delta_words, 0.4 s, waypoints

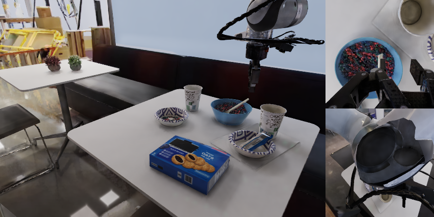R 345 259 789, 5 100 2, -29 3 -96, 43. Camera 436, 0 40 91, 100 0 0

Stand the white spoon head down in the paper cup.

R left 3 down 41 away 26 tipnear 1 cw 3 tipleft 2 open 1
